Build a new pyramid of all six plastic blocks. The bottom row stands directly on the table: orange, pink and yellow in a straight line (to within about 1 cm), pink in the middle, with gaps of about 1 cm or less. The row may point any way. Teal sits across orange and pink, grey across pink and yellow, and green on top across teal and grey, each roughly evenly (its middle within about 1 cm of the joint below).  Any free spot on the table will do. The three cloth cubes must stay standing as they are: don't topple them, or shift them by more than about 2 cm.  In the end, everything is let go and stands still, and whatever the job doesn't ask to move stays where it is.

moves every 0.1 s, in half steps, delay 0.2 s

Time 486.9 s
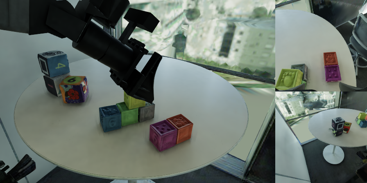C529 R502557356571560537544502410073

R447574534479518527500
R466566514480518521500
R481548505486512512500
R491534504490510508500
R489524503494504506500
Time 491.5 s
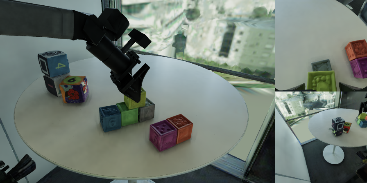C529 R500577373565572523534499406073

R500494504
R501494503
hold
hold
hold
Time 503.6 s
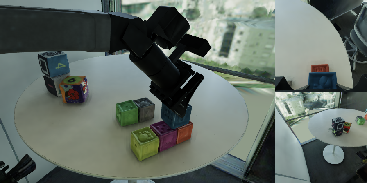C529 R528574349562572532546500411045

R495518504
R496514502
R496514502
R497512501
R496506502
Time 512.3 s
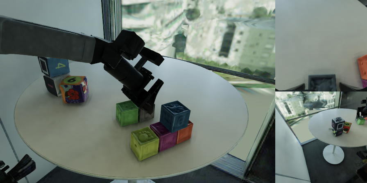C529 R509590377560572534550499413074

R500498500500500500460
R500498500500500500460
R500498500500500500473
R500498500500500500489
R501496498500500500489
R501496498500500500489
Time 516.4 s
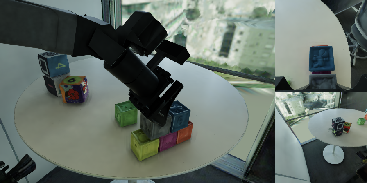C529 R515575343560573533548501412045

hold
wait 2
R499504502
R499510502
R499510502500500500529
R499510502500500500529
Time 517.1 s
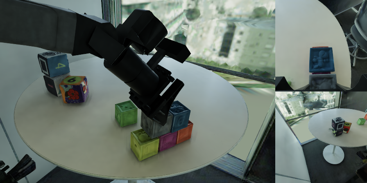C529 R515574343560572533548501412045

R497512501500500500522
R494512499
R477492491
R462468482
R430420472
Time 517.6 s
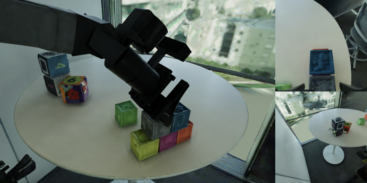C529 R516574343562571534548501412074

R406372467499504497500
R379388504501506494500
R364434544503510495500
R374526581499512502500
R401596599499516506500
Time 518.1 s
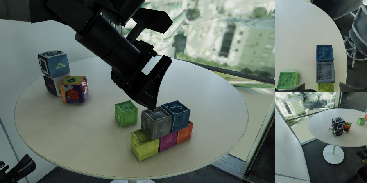C529 R504558342564568535548500413074

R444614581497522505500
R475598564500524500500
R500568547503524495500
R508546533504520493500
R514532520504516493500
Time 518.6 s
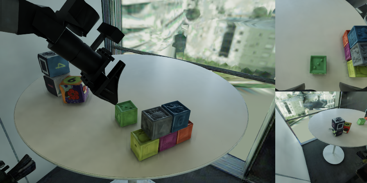C529 R483573363562571533548499412074

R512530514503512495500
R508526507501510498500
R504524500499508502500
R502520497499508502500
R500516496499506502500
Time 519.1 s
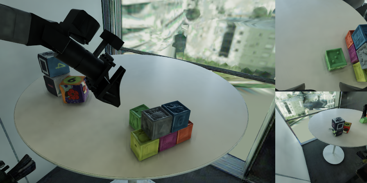C529 R485576366566568532544500410074

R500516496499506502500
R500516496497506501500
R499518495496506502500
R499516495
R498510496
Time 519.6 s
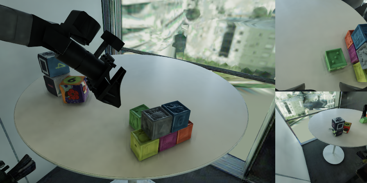C529 R486577366567568531543500410074

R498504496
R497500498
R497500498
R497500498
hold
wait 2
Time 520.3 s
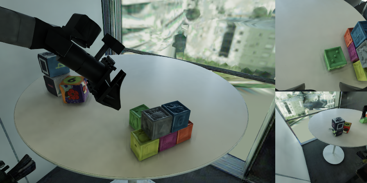C529 R486578366567568530541499409074

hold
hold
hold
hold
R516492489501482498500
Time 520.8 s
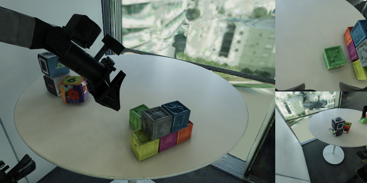C529 R485579366566569529541499409074

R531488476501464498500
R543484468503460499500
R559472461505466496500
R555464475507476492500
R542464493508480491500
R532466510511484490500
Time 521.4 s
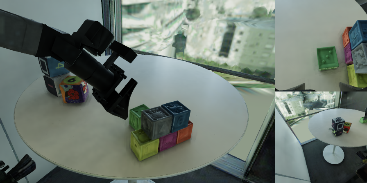C529 R491582358559573534551499414074

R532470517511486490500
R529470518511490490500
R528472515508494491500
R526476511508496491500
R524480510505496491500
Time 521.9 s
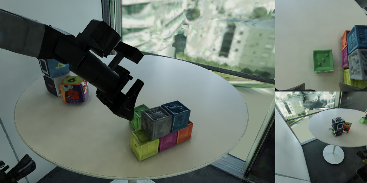C529 R494581357557572539557500418074

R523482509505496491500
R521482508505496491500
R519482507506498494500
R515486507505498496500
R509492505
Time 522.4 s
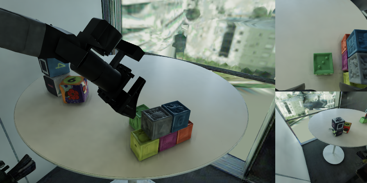C529 R495579358559570541558500418074

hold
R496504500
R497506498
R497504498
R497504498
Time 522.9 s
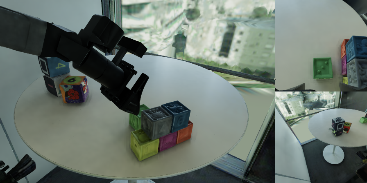C529 R497578358559568543558500419074

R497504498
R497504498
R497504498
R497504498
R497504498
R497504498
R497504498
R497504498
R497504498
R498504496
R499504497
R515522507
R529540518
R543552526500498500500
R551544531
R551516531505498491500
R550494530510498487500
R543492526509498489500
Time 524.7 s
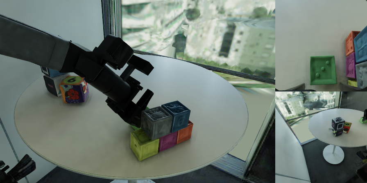C529 R500590361555573540559500419074

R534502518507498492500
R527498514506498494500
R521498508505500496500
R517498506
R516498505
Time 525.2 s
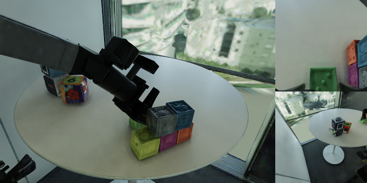C529 R504590364557570542559500419074

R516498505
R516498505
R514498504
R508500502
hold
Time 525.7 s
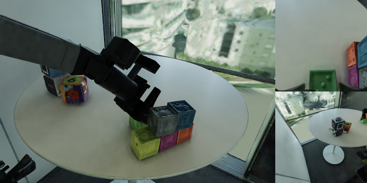C529 R506590364558569542559500419074

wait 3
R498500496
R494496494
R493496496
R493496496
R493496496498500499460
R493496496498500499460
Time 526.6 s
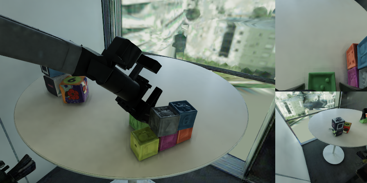C529 R506590364559569543559500419074

R493494496498500499473
R493496496498500499488
R494496494498500499489
R493494496498500499489
R488480497
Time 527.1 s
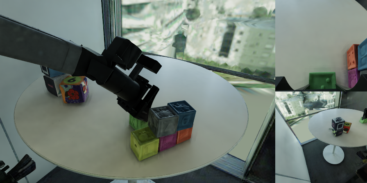C529 R506590365558568544559501419045

R481466500
R468456518
R458446538
R459454557
R465464565507500497490
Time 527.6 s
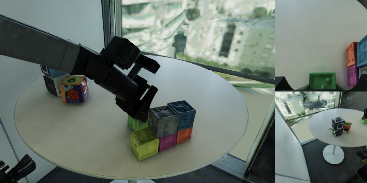C529 R503589364557571541559499419045

R485476552509502496490
R505486534508506495490
R516490524508508495490
R519496523508508495490
R521494520508508495490
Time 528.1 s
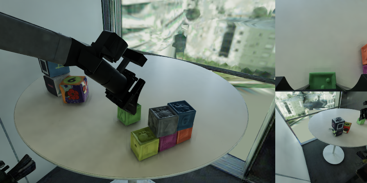C529 R497589371555572542562499421045

R520490521509506494490
R520490521509506494490
R518490520508506495490
R516492519508504495490
R516490519508504495490
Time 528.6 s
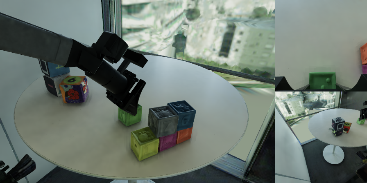C529 R497590371556571542561499421045

R515490518508504495490
R512490514505502496490
R505492510
R501492505
R498494503
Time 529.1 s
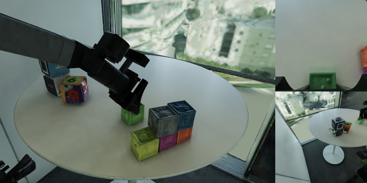C529 R499589373558569542559500419045

R498496503
R498496503
R499496502
hold
hold
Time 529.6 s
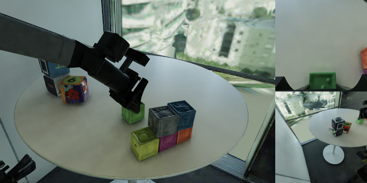C529 R499589374559569543559500419045

hold
R500502500
R500506500
R500506500500500500529
R500506500500500500529
R500506500500500500522
R499506497
R496482495
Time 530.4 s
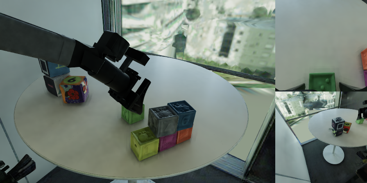C529 R500588374559568543559500419075

R494456494
R498408480500506500500
R503366467502512497500
R526358429503520495500
R550360394505526491500
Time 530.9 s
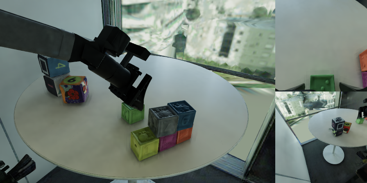C529 R501581375560568543558500419074

R573390367505532491500
R588424350501534494500
R579462373499528497500
R562480402498518499500
R543496440497506501500
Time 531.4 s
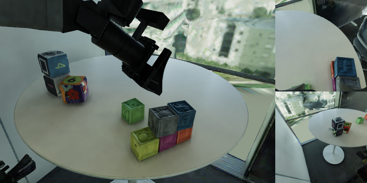C529 R517561354572560534542501409074

R530508469
R521524485495496504500
R515540490495494509500
R508538495495494509500
R506526494497496505500
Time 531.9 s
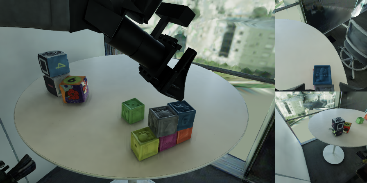C529 R524559348575558531538500407074

R502512492
R501504491
R501504491
R501504491
R501504491
R500504493
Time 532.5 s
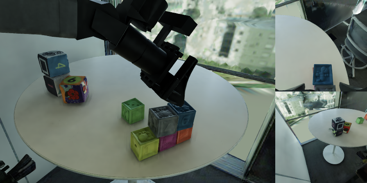C529 R524562348574560531538500408074

R498504496
R498504499
R497504501
R497504501
R497504501
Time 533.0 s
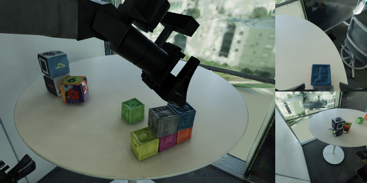C529 R525562347574560531539500408074

R497504501
R498504499
R498504499
R498504499
R497504501
R498504499
R498504499
R498504499
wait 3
R516522505499504502500
R531542511499506502500
R542556519500508500500
R549556520501510498500
R548532517503510495500
R548504517506508490500
R544480517508506486500
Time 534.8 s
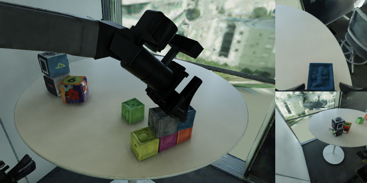C529 R528575348570566528538499408074

R538474514509506485500
R531476511508506486500
R525480508506506490500
R521484508505506491500
R522486506507506492500
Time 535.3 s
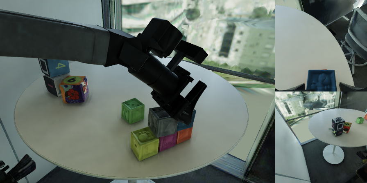C529 R531577350571564528537499407074

R520484505507504492500
R519484507505504491500
R516484508504504493500
R511486504503504495500
R507492500
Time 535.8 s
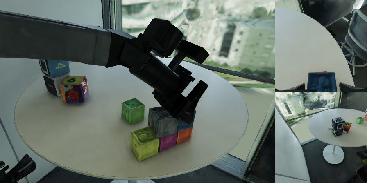C529 R533576350573563528536499407074

hold
hold
hold
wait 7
R498502499500498500460
R498502499500498500460
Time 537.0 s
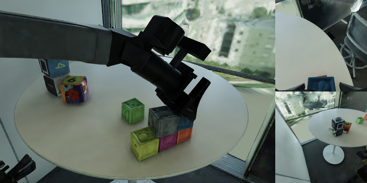C529 R534575351575561527535500406074

R497502501500498500473
R497502501499498502488
R497500501499498502489
R497500501499498502489
R493494500
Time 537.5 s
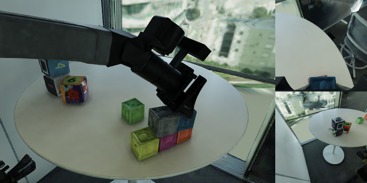C529 R535575351575561528535500406045

R490488501499494502490
R482488499499488502490
R476488497499482502490
R469488498500476500490
R462488498499474502490
R464492497498478503490
R469496498498484503490
R478496498501488503490
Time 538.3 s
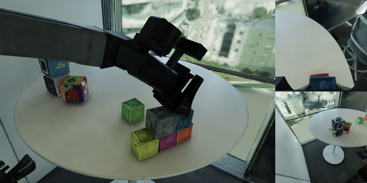C529 R531575351572560535544500410045

R480494498500492504490
R482494499500494504490
R482494499500494504490
R483494497500494504490
R483494497500494504490
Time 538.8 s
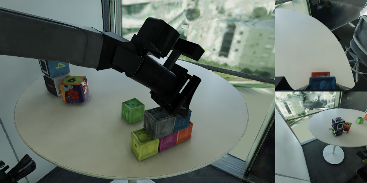C529 R531575351571559537546500411045

R483494497498496503490
R487496499
R490496497
R498496496
R501496498
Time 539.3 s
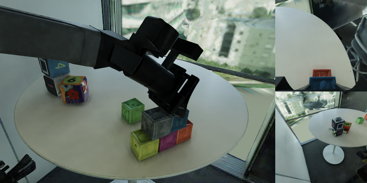C529 R529575350569561539549500413045

R503496499
R503494499
R505494499
R505494499
R505494499
R504494500
R503494502
R503494502
R504494500
R504494500
R504494500
R503496502
R503496502
R503496502
R506496501
R508496502
R508498502501500498530
R507498504501500498530
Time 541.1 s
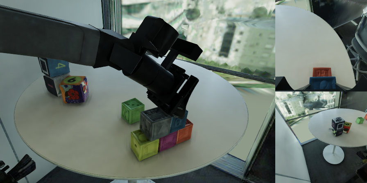C529 R528575350569562539549500413045

R507498504501500498522
R504500505
R498474499
R490448494
R461406491499498502500
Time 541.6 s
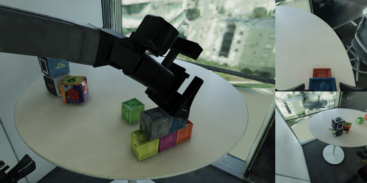C529 R528574350569561539549500413074

R432370489497494505500
R390404513496490507500
R358454543495486509500
R341544570492482514500
R347618583488482523500
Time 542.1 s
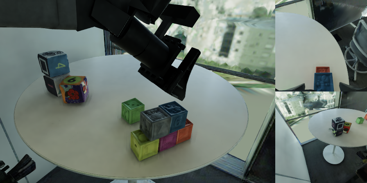C529 R518553350570559541551499414074

R388640570489490522500
R422622551493498515500
R458576538
R480548537507506497500
R497534528508508495500
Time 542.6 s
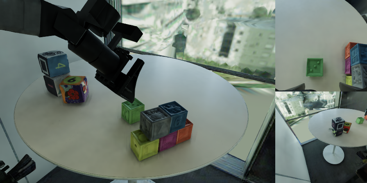C529 R491573363556571543562499421074

R498532527507506497500
R498530520504504500500
R497532512
R496534507
R494536506
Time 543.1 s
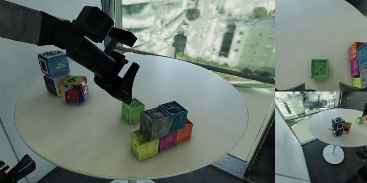C529 R492574367559567544560499420074

R493538503
R493538503499502506500
R493534503
R495528504
R497516505
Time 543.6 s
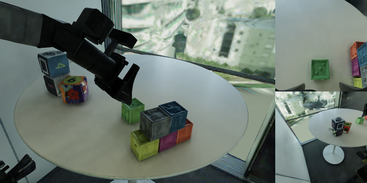C529 R491576367559568544559500420074

R499504502
hold
R502496501
hold
hold
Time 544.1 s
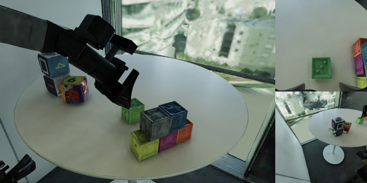C529 R491579367558569543559501420074

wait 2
R515516509
R528534519499502497500
R540548526
R545548530
R542526528
R540504526506500494500
R538488523507500492500
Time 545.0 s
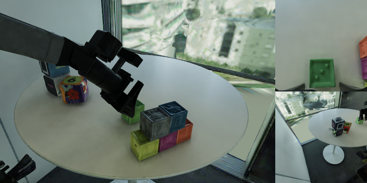C529 R494591370556572541559499419074

R533486520507500492500
R525488513506500494500
R519492507
R516490505
R516488505
